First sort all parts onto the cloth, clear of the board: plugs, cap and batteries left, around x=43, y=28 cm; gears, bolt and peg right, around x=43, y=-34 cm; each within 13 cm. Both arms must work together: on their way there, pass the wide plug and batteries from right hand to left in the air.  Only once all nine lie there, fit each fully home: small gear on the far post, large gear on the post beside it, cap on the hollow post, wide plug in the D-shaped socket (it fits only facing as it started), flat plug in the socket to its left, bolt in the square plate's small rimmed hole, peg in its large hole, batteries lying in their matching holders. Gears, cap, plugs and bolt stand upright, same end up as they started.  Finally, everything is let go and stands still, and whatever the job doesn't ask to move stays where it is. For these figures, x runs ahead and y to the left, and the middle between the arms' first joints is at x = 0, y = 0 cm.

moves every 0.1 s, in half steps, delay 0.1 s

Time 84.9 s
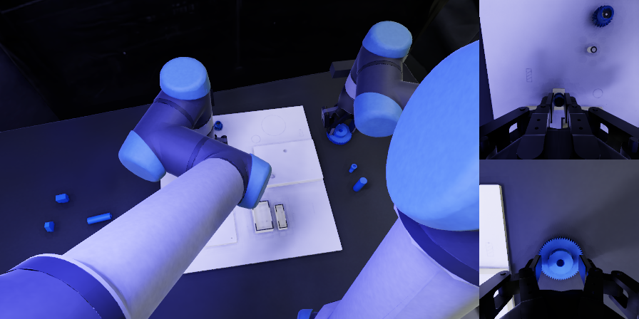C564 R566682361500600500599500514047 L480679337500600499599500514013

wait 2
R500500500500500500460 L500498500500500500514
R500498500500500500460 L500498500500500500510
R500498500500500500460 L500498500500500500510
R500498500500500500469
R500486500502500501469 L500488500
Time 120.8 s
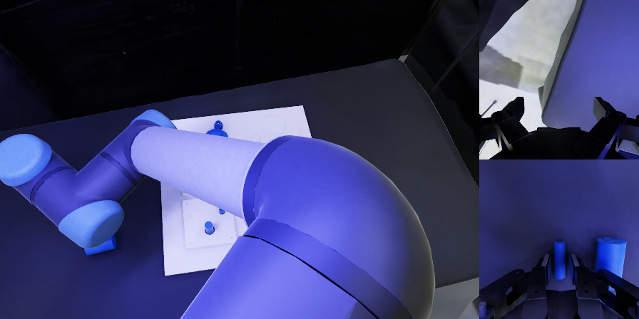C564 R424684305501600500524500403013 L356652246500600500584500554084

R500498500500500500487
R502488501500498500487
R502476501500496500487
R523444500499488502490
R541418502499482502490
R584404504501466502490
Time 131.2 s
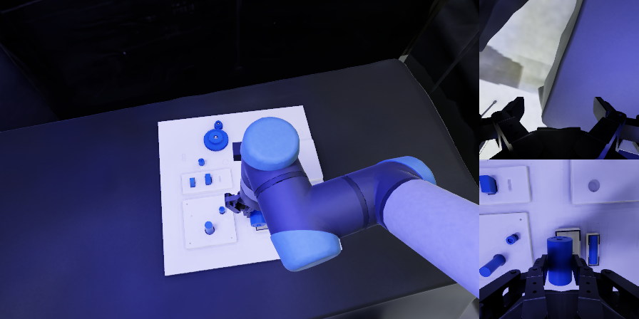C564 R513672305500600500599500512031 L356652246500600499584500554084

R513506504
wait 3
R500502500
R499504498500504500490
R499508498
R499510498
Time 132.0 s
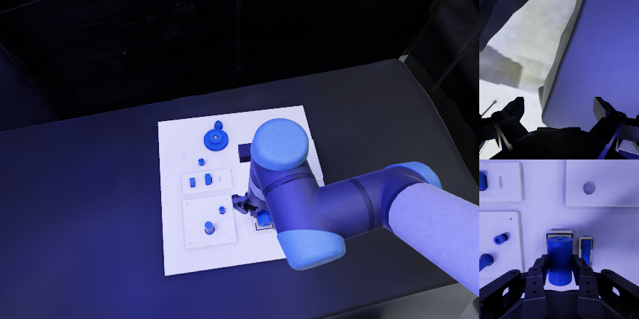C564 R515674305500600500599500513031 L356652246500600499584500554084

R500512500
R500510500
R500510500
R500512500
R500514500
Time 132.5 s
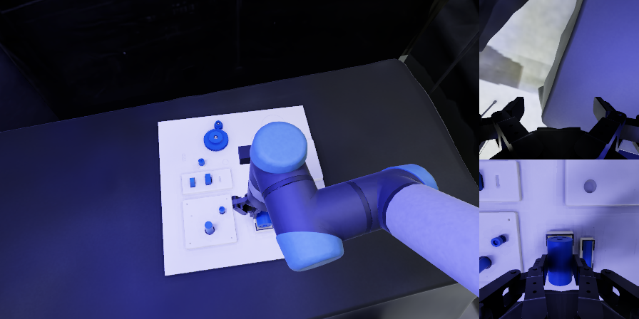C564 R515676305500600500599500513031 L356652246500600499584500554084

R500514500
R500512500
R500510500
R500506500
R501504498
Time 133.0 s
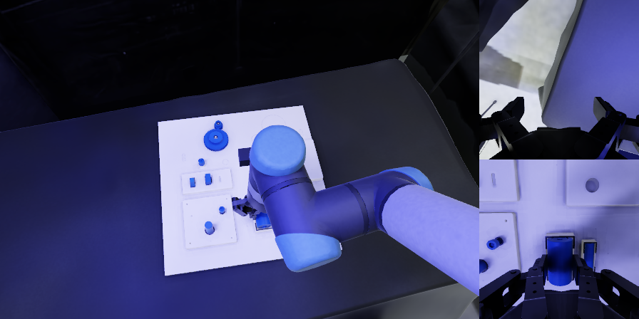C564 R515678306500600500599500513031 L356652246500600499584500554084

hold
hold
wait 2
R500500500500500500514
R500500500500500500507
R500500500500500500507
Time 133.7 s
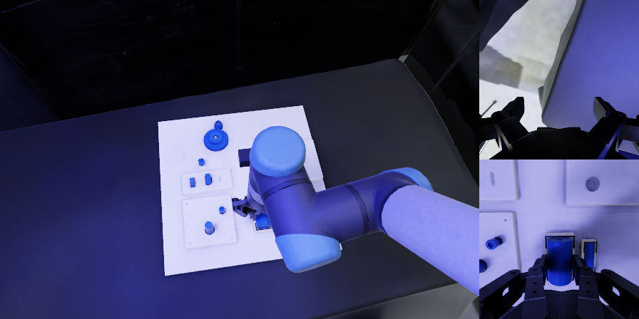C564 R515678305500600500599500513036 L356652246500600499584500554084

hold
R500488500
R500476500
R503446503
R507422506
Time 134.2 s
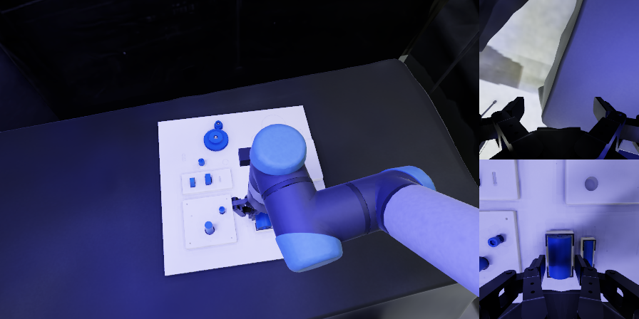C564 R515676305500600499599500513038 L356652246500600499584500554084

R530394517502502501500
R555384525
R594396540502506501540
R619414550502506501540
R638448555502508501540
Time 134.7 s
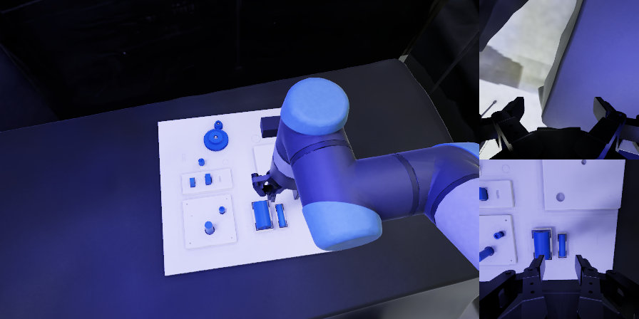C564 R530654311500600499600500510051 L356652246500600499584500554084

R640468556502506501534
R619492548502506501521
R596500541502504501509
R555506525
R533508514
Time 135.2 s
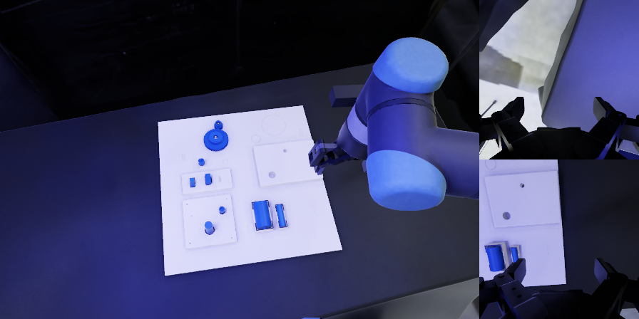C564 R554651320500600500600500506085 L356652246500600499584500554084

R511502505
R505500504
hold
hold
hold
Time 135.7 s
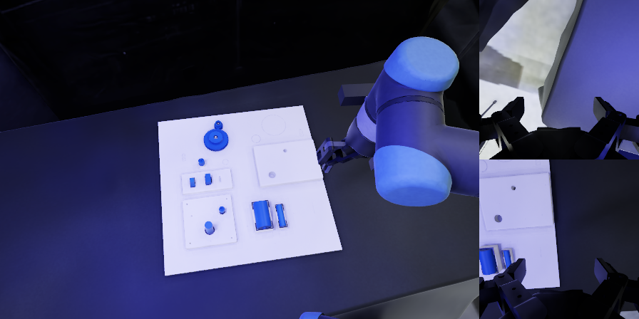C564 R556652321500600500600500506085 L356652246500600499584500554084

hold
hold
hold
hold
hold
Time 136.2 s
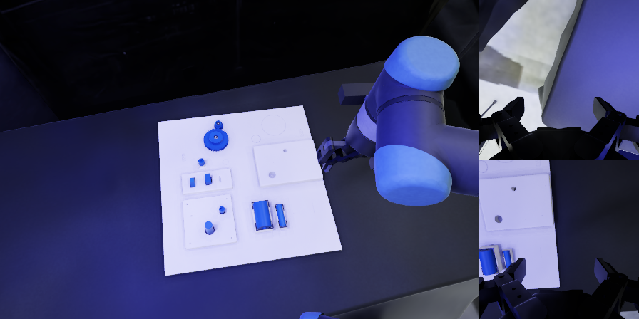C564 R556652321500600500600500506085 L356652246500600499584500554084

hold
hold
hold
hold
hold
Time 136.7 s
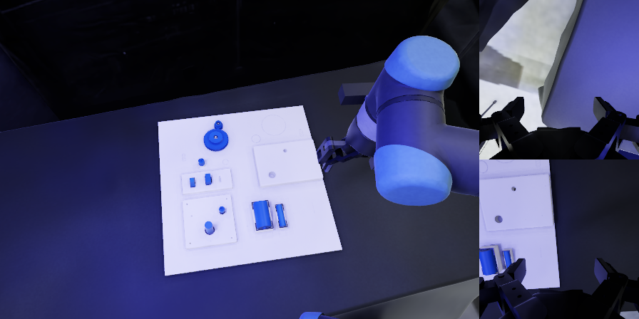C564 R556652321500600500600500506085 L356652246500600499584500554084

done
